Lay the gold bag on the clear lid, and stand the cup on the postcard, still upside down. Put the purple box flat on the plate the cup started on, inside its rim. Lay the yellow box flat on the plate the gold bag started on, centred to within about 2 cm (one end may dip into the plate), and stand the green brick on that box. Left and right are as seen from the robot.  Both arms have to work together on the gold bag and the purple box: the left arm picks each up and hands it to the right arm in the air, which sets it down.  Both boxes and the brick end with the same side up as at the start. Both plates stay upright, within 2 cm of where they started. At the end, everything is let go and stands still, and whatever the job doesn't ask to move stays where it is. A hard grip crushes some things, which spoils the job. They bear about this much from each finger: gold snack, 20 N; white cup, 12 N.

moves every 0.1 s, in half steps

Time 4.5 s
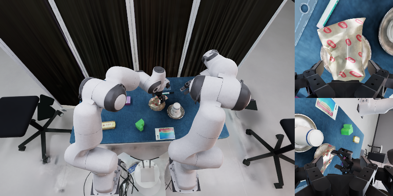C556 R561723411420553472452415477074e569624338 L517759419501600499567498425085e451633344

R503508518486512509500 L502506504
R503508518485512511500 L502506502
R503504516488510509500 L502504500
R503504512490508508500
R504502508492504506500
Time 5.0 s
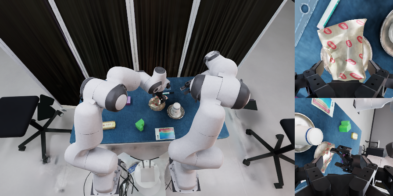C556 R561724412417549474454413483074e571626341 L518760419500600499567500426085e452633345

R502500506494502506500
R500498506494502504500
R500500506494502504500
R502502506496502504500
R502502504
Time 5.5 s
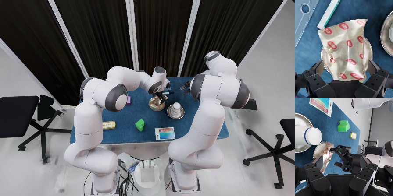C556 R561724413416548474455412485074e571626342 L518760420500600500567500426085e452634345

R502502502
hold
hold
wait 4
L498520502
L498540506
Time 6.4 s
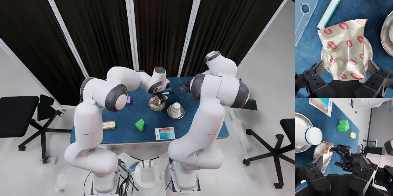C556 R561724413416547474455412486074e571627343 L517761420500600500567500426085e452634345

L498566506
L500586504
L502578500
L502560498
L504534500
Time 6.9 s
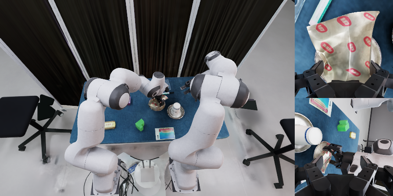C556 R561724413416547474455412486074e571627343 L516772419500600499567499425085e454639349

L504514504
L504502506
L504500506
L504500504
hold
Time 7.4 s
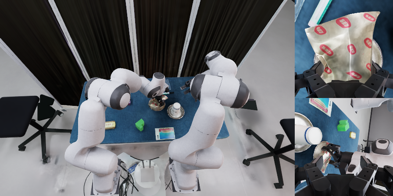C556 R561724413416547474455412486074e571627343 L517773420500600500567500426085e454639350

L500504500500500500488
L500504500500500500488
L500504500500500500491
L498504500
L498506498
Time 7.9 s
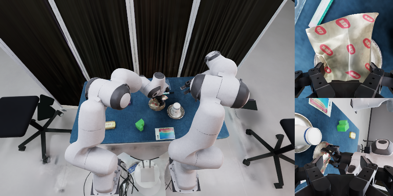C556 R561724413415547474456412486074e571627342 L517773420500600500567500426073e454639350

L498506498
L498506498
L498504498
L498504498
L498504498
L496490496
L496474496
L494444496500504498500
L492414496502506496500
L492414494502506496500
R490502508 L488406491504518490500
R477500511 L483408485507526484500
R451502524 L479416483509534478500
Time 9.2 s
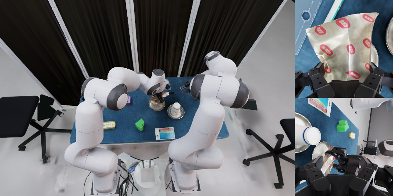C556 R560723413416547473456411486074e571627342 L518764423503600504563501422073e452635347

R428504537 L475424485511538474500
R432504535 L475438483509532478500
R426510537 L475444481511530480500
R426516537 L479446481511530480500
R426518539 L485446481511532480500
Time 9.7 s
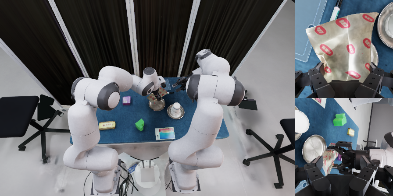C556 R546724419416547473456412485074e567627344 L516756424519598509546500411073e444630343

R430524537 L483446483511530482500
R440526535 L483448485513528485500
R452528532 L483452485511526484500
R465528530 L485458485511522488500
R473526527 L485462483508518490500
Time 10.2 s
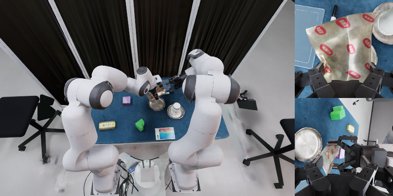C556 R535726423416547473455412485074e564627345 L514752425530595512533501406073e438628342

R479524527 L485462485508518490500
R483522525 L487460485509520488500
R485522525 L485460487511522488500
R485522525 L482460489511522488500
R489520524 L485468487508516492500
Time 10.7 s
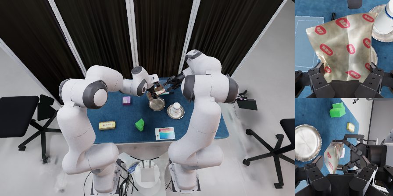C556 R531728424416547474455412485074e563628346 L513748425537592512523504403073e433627341

R493516524 L487470487508516492500
R497514522 L491472488508516492500
R499512522 L493474486506512494500
R499512522 L495480488504508496500
R499512522 L495484488502506496500
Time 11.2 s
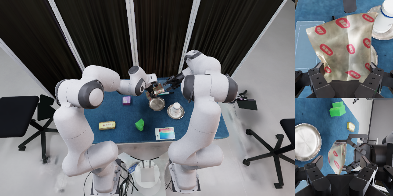C556 R531728425416547474455412485074e563629347 L512746426541590513518506402073e430627341

R499512518 L497486486502506498500
R499510512 L499486486502506498500
R502506508 L499486488
L496488490
L494490492
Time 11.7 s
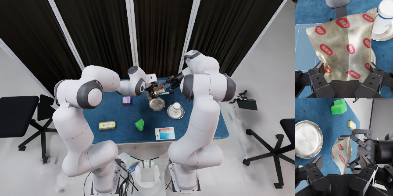C556 R531731427416547474455412486074e563631349 L512745424543590512516506401073e429627340

R500494498 L492492496
R500494496 L492494496
R500496494 L496496498
R500496494
R500496494
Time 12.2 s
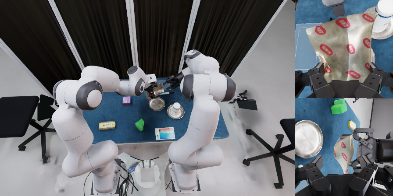C556 R531730428416547474455412486074e563631349 L511744424542590513515507401073e429625339

R500496494
R500496494
R500496494
R500496494
R500496494
R500496494
R500496494
R500496494
R500496496
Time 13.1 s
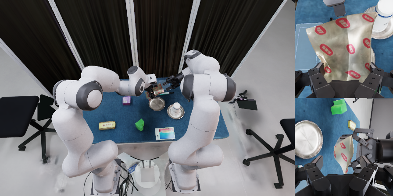C556 R531730427416547474455412486074e563630349 L511744424542590513515507401073e429625338

hold
hold
hold
hold
hold
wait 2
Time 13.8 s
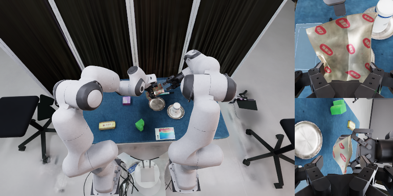C556 R531730427416547474455412486074e563630349 L511744423542590513516507401073e429625338

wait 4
L502498504
L502498504
R484510497500502496500 L502498504
R468518495502504494500
R445532487502504494500
R427544485502506492500
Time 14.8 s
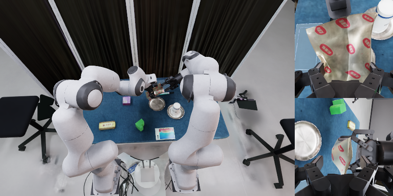C556 R526732426416547474455412486074e562630348 L512744424542590513516507401073e429626339

R437538487502504494500
R439538487502504494500
R443538487504504494500
R458532492504506494500
R468526493506504494500
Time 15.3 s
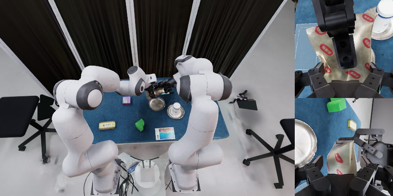C556 R516737422416547473454412487074e559630349 L512744424542590513516506401073e429626339

R484516497506504496500
R494510502506504496500
R498508502506504496500
R498508504506504496500
R498508504506502496500
R498508504506502496500
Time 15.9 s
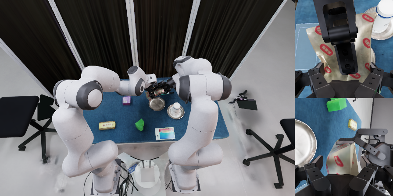C556 R514739422416548474454412488074e558629348 L512744424542590513516506401073e429626339

R498506502506502496470
R498504500504502496470
R498502500502500498473
R498502498500500500482
R498502498500500500492
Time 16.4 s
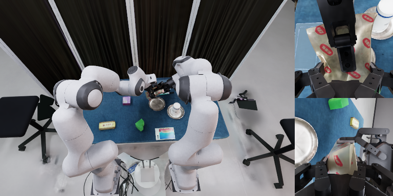C556 R514739422416550477452413486044e558629347 L511744424542590512516506401073e429626339

R498504498
R498504498
hold
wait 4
L502496500500500500512
L502496500500500500512
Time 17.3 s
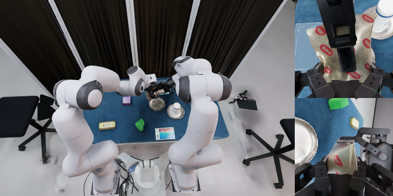C556 R514739422416550477452413486044e557629347 L511744424542590512515506401080e429626339

L500496500500500500509
R504500502
R506498504
R506498504 L496500500
R506498504 L496500500
R506498504 L496500500
R506498504 L496502500
R504498504 L494502500
R504498504 L488488497
R504498504 L482474495
R504498506 L466448490
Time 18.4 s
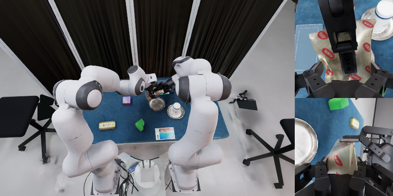C556 R514740422417550476452413486044e557629347 L512743424542590512515506401085e429625339

R504500506 L453426488
R502500504 L449426486
R503504518 L427444485
R504508536498502502500 L409468480502504506500
R504508540 L415490476500504506500
